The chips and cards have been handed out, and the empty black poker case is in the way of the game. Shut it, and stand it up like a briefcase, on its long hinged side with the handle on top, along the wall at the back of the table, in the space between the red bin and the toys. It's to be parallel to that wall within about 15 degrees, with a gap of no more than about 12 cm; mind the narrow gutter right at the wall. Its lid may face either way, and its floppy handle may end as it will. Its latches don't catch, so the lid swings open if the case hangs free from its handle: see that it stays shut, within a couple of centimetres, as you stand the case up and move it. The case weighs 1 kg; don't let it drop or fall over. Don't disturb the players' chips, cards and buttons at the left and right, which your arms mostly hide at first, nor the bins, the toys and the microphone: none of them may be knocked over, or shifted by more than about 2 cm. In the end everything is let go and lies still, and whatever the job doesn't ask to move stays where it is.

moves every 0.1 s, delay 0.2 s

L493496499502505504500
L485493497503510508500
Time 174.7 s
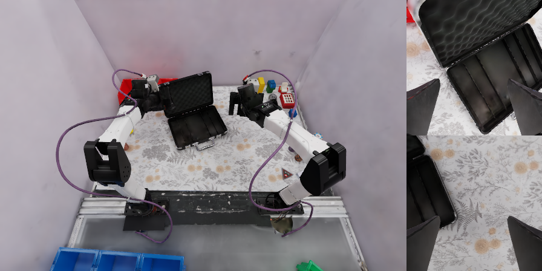C559 R543664384502561579600502496090 L449669397531561573594470485091

L479487499505516512500
L474480503507520514500
L475472511509523516500
L479473515509525516500
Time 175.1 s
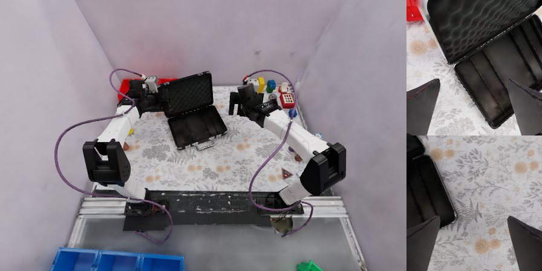C559 R543664384502561579600502496090 L444670396532563571595476479091

L483478516508526517500
L485482516507527517500
L486482517506526517500
L488482518507526516500
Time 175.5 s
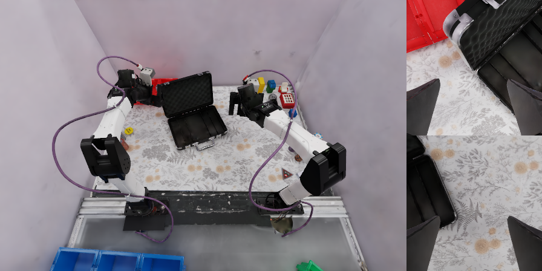C559 R543664384502561579600502496090 L436662401535562570591494460091

L493487511505520512500
L496490508503517509500
L497491508502514507500
L497488511503513505500
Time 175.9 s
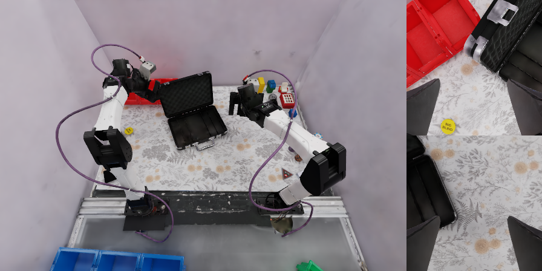C559 R543664384502561579600502496090 L432658408539564566582510443091

L498491511502509503500
L500494507501507501500
L502494507500505500500
L502494507501504499500
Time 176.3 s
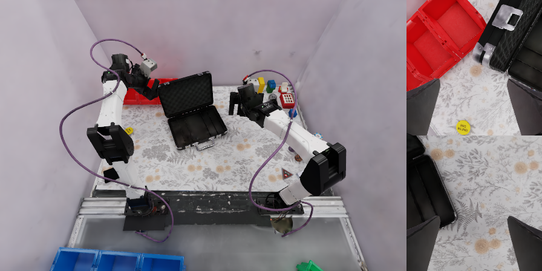C559 R543664384502561579600502496090 L431656412540566564576516436091

L503493507501503499500
L505495505501503498500
L507496505501503498500
L507496504501503498500
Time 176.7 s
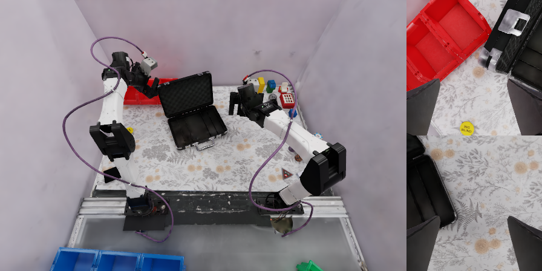C559 R543664384502561579600502496090 L431656414540566563575516435091

L506495503501503498500
L505494502501503498500
L505493501502502498500
L505493501502503498500
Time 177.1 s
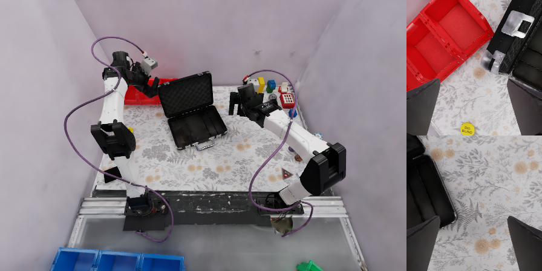C559 R543664384502561579600502496090 L430657415540567563575516435091

L505494501502503498500
L505494501502502499500
L504495501
L502496500
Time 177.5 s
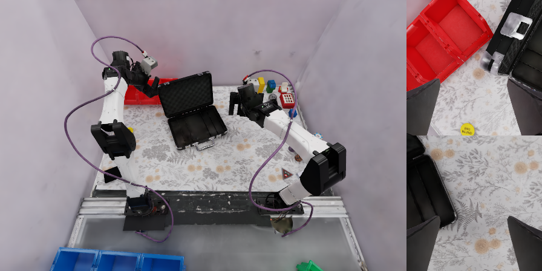C559 R543664384502561579600502496090 L431656415541566563574515435091

L502497500
L502497500
L501497501
L501498501
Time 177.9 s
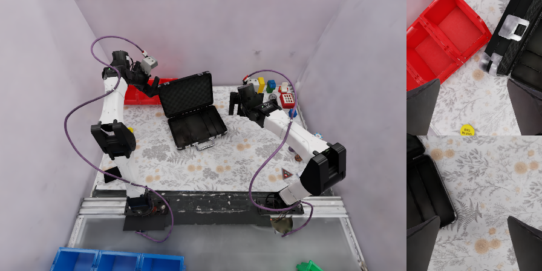C559 R543664384502561579600502496090 L431656415542566563574515434091

L501497500
hold
hold
hold
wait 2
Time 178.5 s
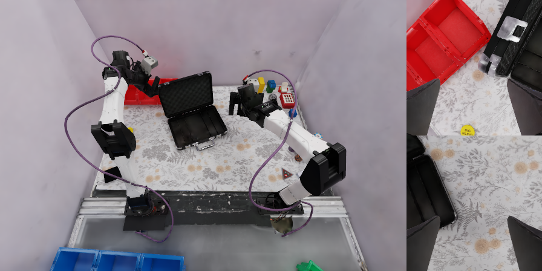C559 R543664384502561579600502496090 L432655415542565563574515434091

L511508501
L522517502
L532526502
L534526504
L522510502504498501500
R500500499500499500500 L510498499507498501500
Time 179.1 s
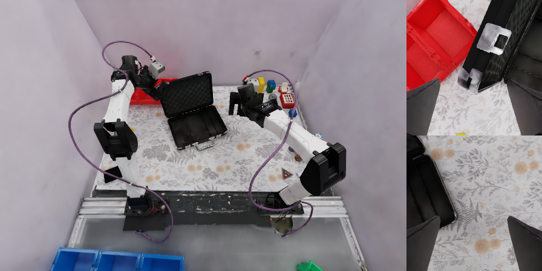C559 R543664384502561579600502496090 L440663415545567559571514430091

R498504491499491497494 L504486485512502503485
R496508484499484494494 L506480472515506505485
R496506485499485494495 L503482475513505505489
R492499487502483495493 L509486472513508507486
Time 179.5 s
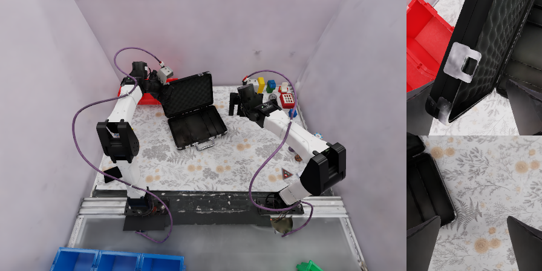C559 R543666383501563578600501499087 L446667413547565560568517429082

R489494490504481496494 L512493472514511508486
R489496490504482496500 L511502472511510508490
R486499488503480495493 L514504467511512510490
R482499489504478495493 L515505467513513511491
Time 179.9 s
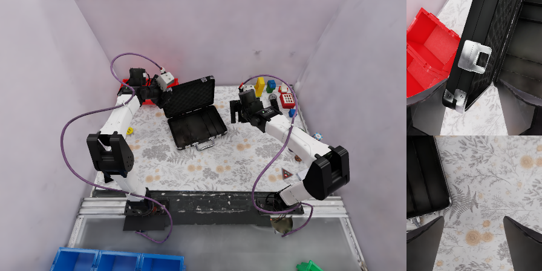C559 R542671378493566575599495513079 L449662403548560564561530426064

R483499491504480496495 L511507471511511510493
R483500490504479495494 L511509469512511512500
R482499491504478495494 L510510471513510513500
R483498492504480496500 L507514474511508513500
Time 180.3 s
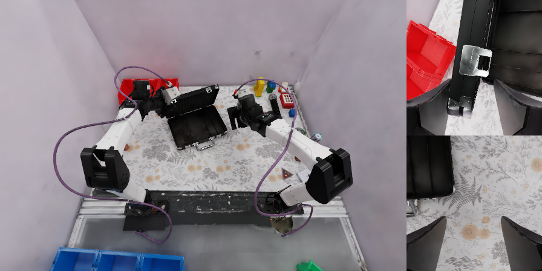C559 R539674374484568572595490531072 L454664391552558563547542422055

R482499491503479496493 L506516474512507515500
R482500490503479496494 L504516478514506516500
R483499491503480496500 L502516480513504515500
R482501490503479496494 L501520480513503516500
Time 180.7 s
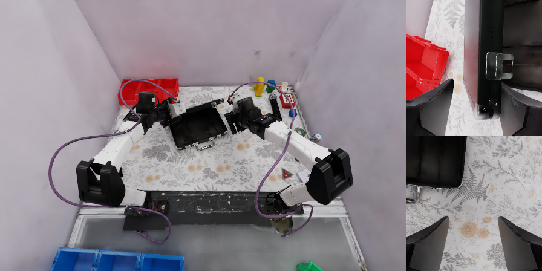C559 R536677371476570567587485547063 L460669380553559561532553421055

R481502490503478496494 L500521483514502517500
R483503491503480496495 L499521486514501516500
R481505490503479495493 L499525486514501518500
R480506490502478495493 L497525490515500518500
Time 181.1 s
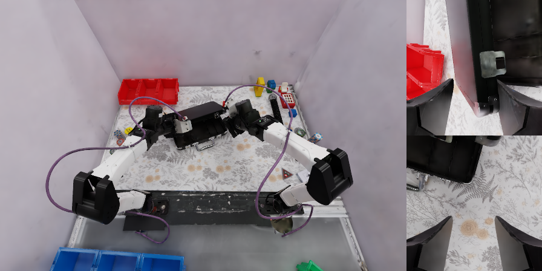C559 R533680368469572561577481561056 L463677371551561561517563424055

R482506492502480495500 L496520494514498516500
R481511490501478494494 L495521496514497516500
R480516489500476493494 L494519499515496515500
R477519486499473492490 L494519501514496514500
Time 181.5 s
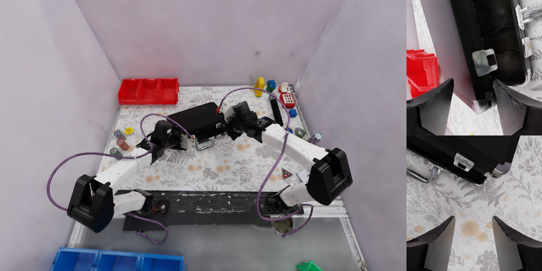C559 R529681366462573556563477574048 L466688363545564562501569428055

R476521485498471491493 L493518502513495513500
R476521484498470490490 L492510507512494509500
R476519484498470490493 L492506509510494507500
R475515486498470491495 L487500499508494504500
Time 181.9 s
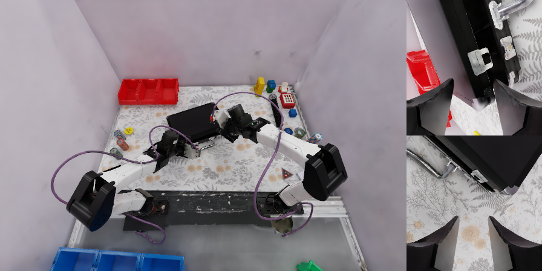C559 R523687362456578545543474586037 L467695360538565566490574433055

R474512488499470492500 L482497489507494503500
R474512489499470492500 L478496478506495503500
R475514488498470491500 L476495473506495502500
R475515487498469491500 L473490477505500498521
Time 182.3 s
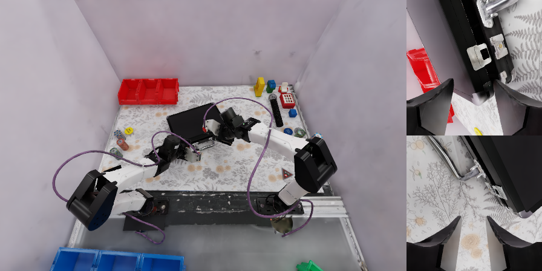C559 R517693359454583531517473595032 L466697357536563569488576436055

R476515488497469491500 L468491480503506494521
R478515488497471492500 L467494487500511493530
R481513490497475493500 L474499492497514493516
R485511490497478494500 L489506493495518495511
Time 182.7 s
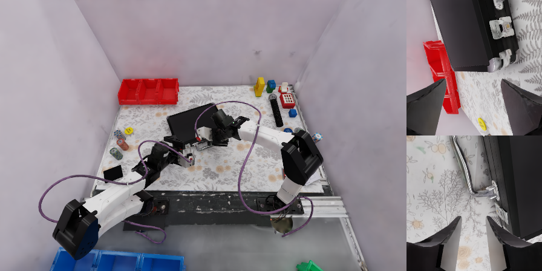C559 R510698357456588518488474596032 L459688352541551576494584447077

R489507491497483496500 L500513491493517496500
R490507492497488498500 L505508492494515496500
R491507493497492499500 L506504495496511496500
R490508493498495500500 L502503497496508497500
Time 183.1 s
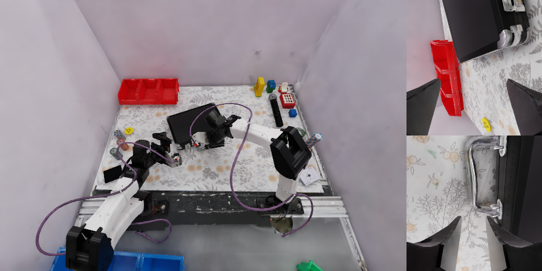C559 R507702356459591510470477593032 L452685352551547572494585449090

R489508494498496500500 L499501499497506497500
R488507495498497501500 L498501500497504497500
R488507497499497501500 L498501501497504497500
R488506499499497502500 L498501500497503498500
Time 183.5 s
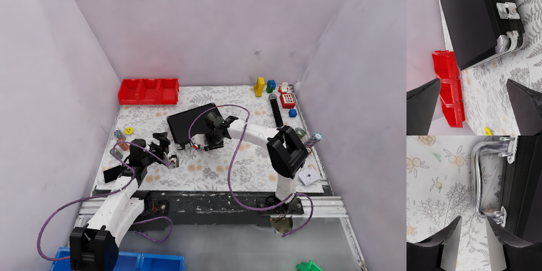C559 R506705355461592507466479592032 L452684352558546567492586449090

R489503499499498502500 L498502500497502498500
R490500499 L498503499497501499500
R491498499 L498505499496500499500
R491498499500498502500 L498505499496500499500
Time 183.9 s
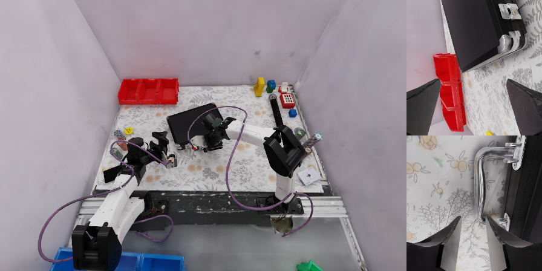C559 R505707355461592506465480592032 L452684352561545565491586449090

R491498499500498502500 L497505500496499499500
R491498499500498502500 L497505500496499499500
R492498499 L497505500497499500500
R495499499 L498504499
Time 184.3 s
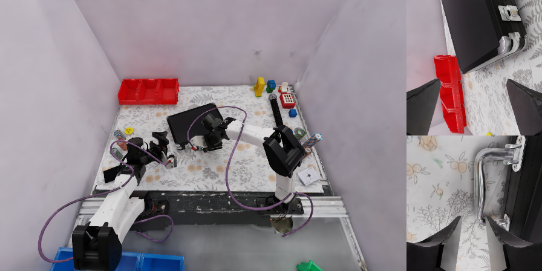C559 R504707355461592506465479591032 L452684352562545565491586449090

R497499499 L499503499
hold
hold
hold
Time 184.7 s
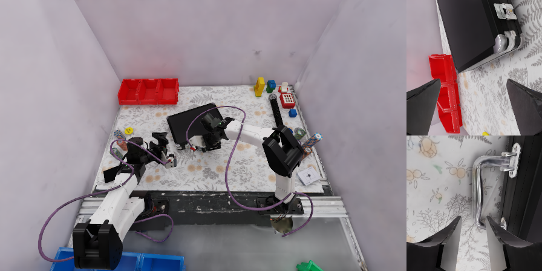C559 R503707355460591505464479591032 L452685352561547564492584446090

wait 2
R499502501
R497504502
R496505503
R495506503
R495506504
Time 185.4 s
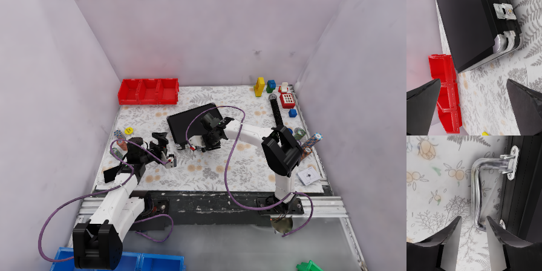C559 R502707355460591505464479591032 L452685352561547564492584446090

R495504504
R495505504
R495506503
R495506503
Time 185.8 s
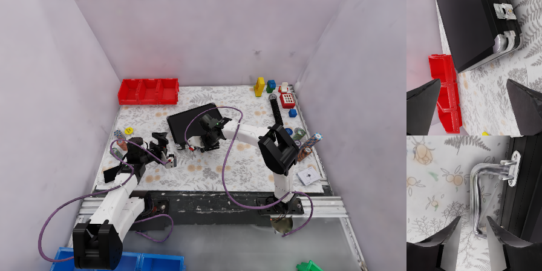C559 R501709356460592504464480591032 L452685352561547564492584446090

R495507502
R495507502
R496508502
R496511502
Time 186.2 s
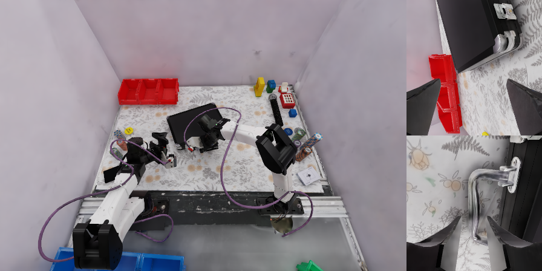C559 R499711356460591504463479591032 L452685352561547564492584446090

R496513501
R496515501
R497518500
R500500500500500500500
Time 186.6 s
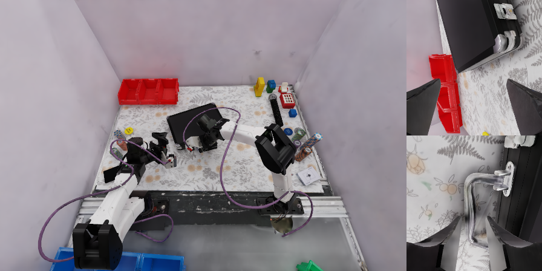C559 R498711357459591505463478590032 L452685352561547564492584446090

R500500500
hold
hold
R501501499500500500468
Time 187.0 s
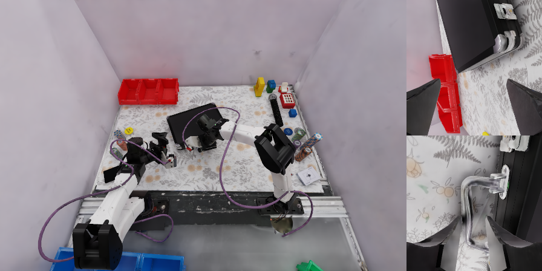C559 R497711357458591506463477590032 L452685352561547564492584446090

R502501499500500500468
R500499502501500500480
R499498505502500501491
R499498505502500501491
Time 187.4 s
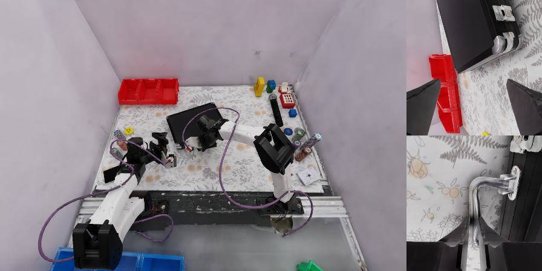C559 R497711356459591504463480591010 L452685352561547564492584446090

R499498504502500501491
R503493503500502500491
R507489501498503499491
R515477499493507497491 L502493508501503498500
R522466495488510496491 L504487516501505496500
R527459495485513495491 L510481527502509493500
R531457495483515495491 L516482534501511491500
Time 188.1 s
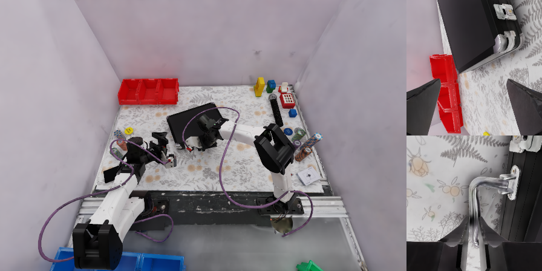C559 R498710356460592502463482591010 L452684353562546564492585447090

R531463494484515495491 L518485530502512491500
R533465494484516495491 L522486531503512491500
R533467493484516495491 L525484531505513490500
R530469492485515495491 L525487530504512490500
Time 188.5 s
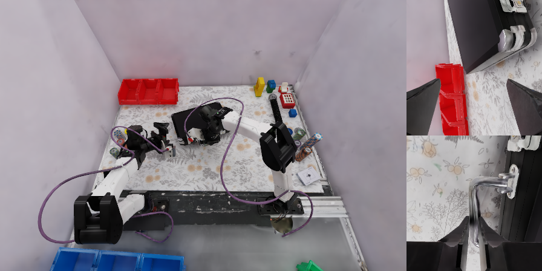C559 R503701357462592495470493595010 L455680363570542558493585447090

R531470493484515496491 L529493529503513490500
R531472493484514496491 L532496527502513489500
R530474492485514496491 L533498525502513489500
R529476491486514496491 L529503521501511490500
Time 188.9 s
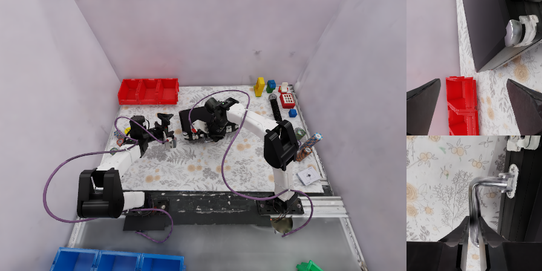C559 R509694358463592490479503598010 L460677374578534553494588452090

R527479490487513497491 L525504514500510491500
R524481489487512497491 L522504510500508492500
R522482489488511497491 L519505507500507493500
R519484489489510497491 L516505505499506494500
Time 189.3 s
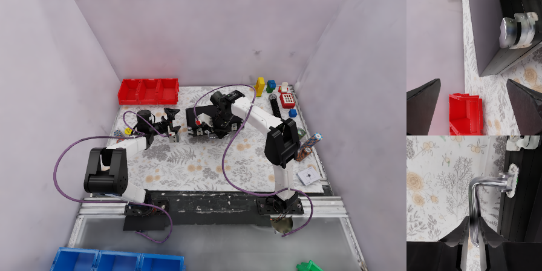C559 R515689360463592486487509599010 L467679381585527546496589455090

R517485488490509497491 L514506503498506495500
R514486488491508497491 L511504501498504496500
R515487488491508498491 L511506499498504497500
R516487488491509498491 L511509498497504497500
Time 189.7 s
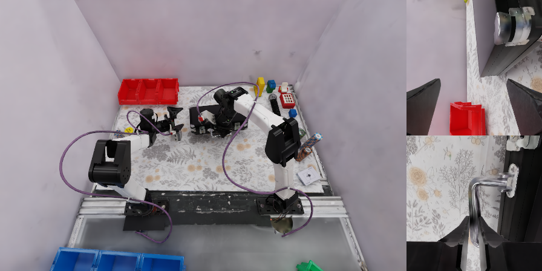C559 R517688360462591485491513599010 L470679384587523543498590457090

R518487488491509498491 L511512498496504497500
R518487488491509497491 L510513498495504497500
R515487488492508498491 L508510497496503497500
R513487488493508498491 L507506497496503497500
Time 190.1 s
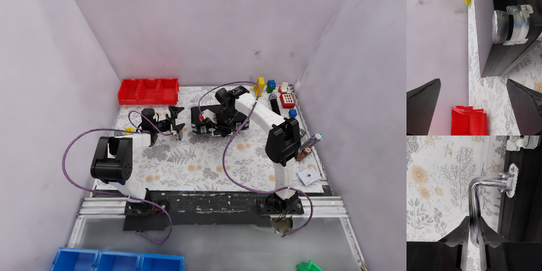C559 R519687360462591484492515599010 L472680385589521541498591458090

R511487488493507498491 L507505496496502498500
R511487487493507498491 L506507495495502498500
R511487487493507498491 L506508495495502498500
R510488488494506498491 L506508495495502498500
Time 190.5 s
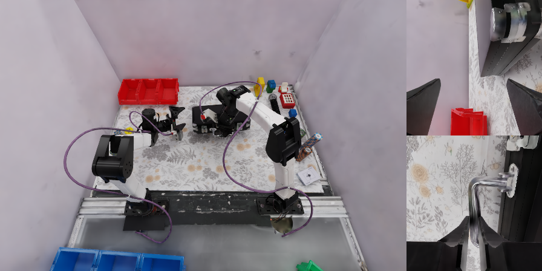C559 R520687360462591483494516599010 L472681386589520540499591459090

R509489489495505498491 L505508496495502499500
R506490491497502498491 L503506496496501499500
R504492492 L501504497
R503493494 L500503498
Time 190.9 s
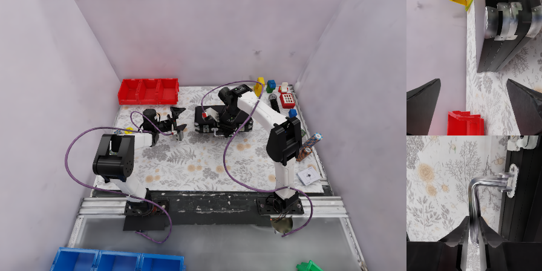C559 R521686359462590481499521598010 L474681385590519539499590457090

R502495496 L500503498
R501496497 L500503499
R501498498 L500503499
R500500500 L500503499
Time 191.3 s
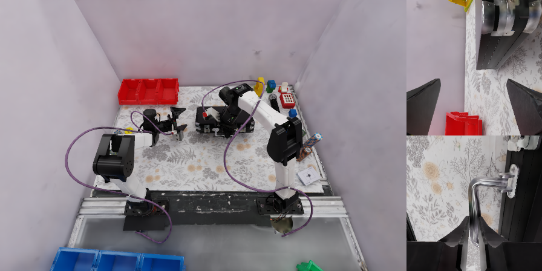C559 R522684358462590480501522597010 L474682385590519538500590456090

L499503499
R499503501 L499503499
R499503501 L499503499
R499502501 L499503499
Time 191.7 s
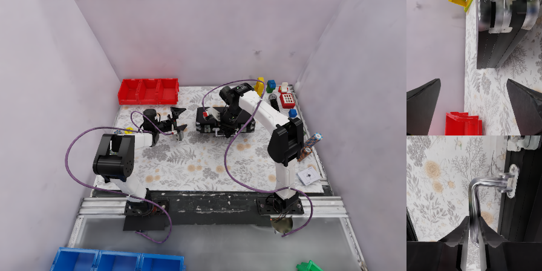C559 R523683357463591480501522598010 L474682385590519538500590455090

R500502501 L499502499
R500503501 L499502499
R500502502 L499502499
R500502501 L499502499
R499502501
R499502501
R499502501
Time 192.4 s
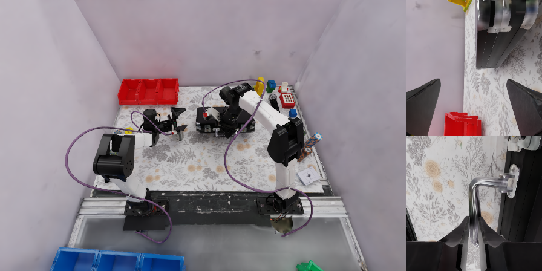C559 R523684357463591480500522598010 L474682385590520538500589455090

R500502502
R500502502
R500502502 L504500500
R499502501 L508500499501499501500
R499502501 L511502498
R499502501 L513503497
R499502501 L512503499503497501500
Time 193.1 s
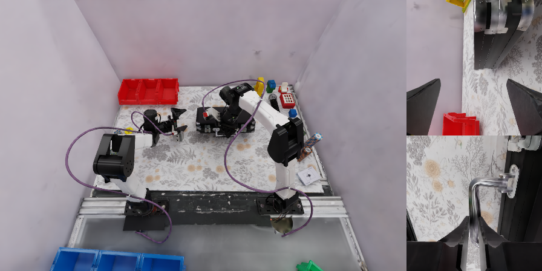C559 R523684357463591480500522598010 L475683384591520537499589454090

R499502501 L511503501503495500500
R499502501 L513503503503495500500
R499501502 L515502504503495500500
R499501502 L516499506504496500500
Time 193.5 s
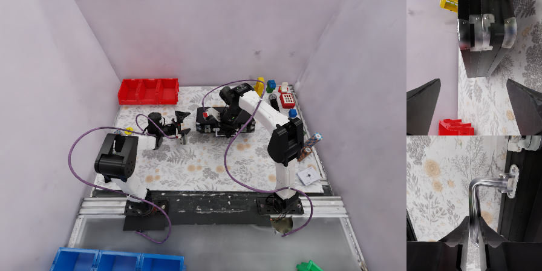C559 R523684357463591480500522598010 L479686381591521536497588453090

R499501502 L517498506504496499500
R499501502 L517497507504495499500
L517497507503495499500
L517496507503495499500
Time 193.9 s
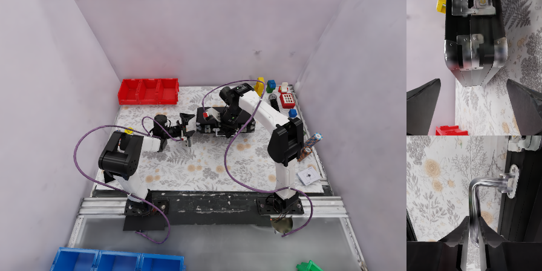C559 R523684357463591480500522598010 L485689380591522535497588453090

L516494508503495499500
L516495508503495499500
L514493509504495499500
L512492510505495498500
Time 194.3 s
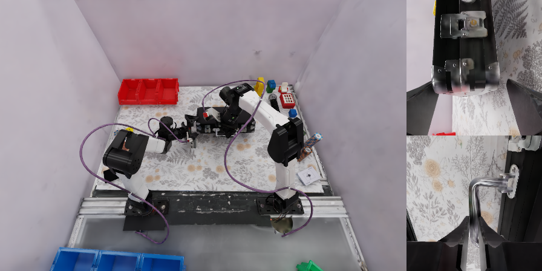C559 R523684357463591480500522598010 L491691378591523535496588453090

L510490511505495498500
L509490511505495498500
L510490509504496498500
L510491508504496498500
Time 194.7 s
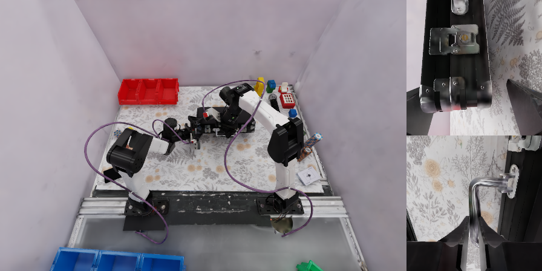C559 R523684357463591480500522598010 L495693378590524536496588453090

L510492508503497498500
L508492508503497498460
L506492507503497498460
L505495505501498498460
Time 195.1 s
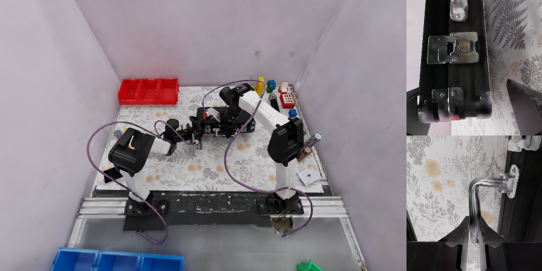C559 R523684357463591480500522598010 L496692378590522538497589455085

L504504500497499499460
L504504500497499499460
L504504500497499499460
L504504500497499500490
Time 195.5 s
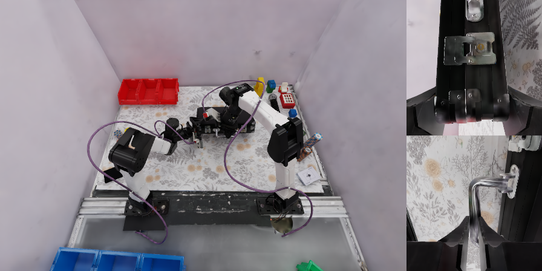C559 R523684357464591479500522597010 L497690380590520540498591459059

L503503500497499500490
R498498500 L503504500497499500490
R498498499 L502503499497500500490
R497498499 L502503499497500500490
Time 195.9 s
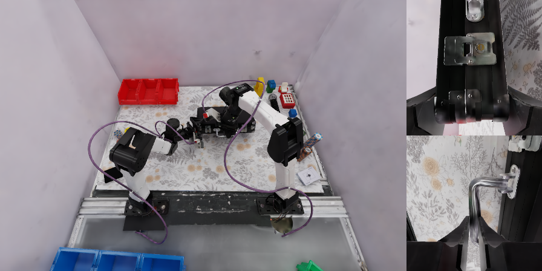C559 R523684357465591480500522598010 L497690380589519541499591459059

R497498499 L502503499497501500490
R497498499 L502503499497501500490
R498498499 L502503499497501500490
R498498499499501502526 L502503499497501500490
R498498499499501501526 L502503499497501500490
R498499499499501501522 L502502499
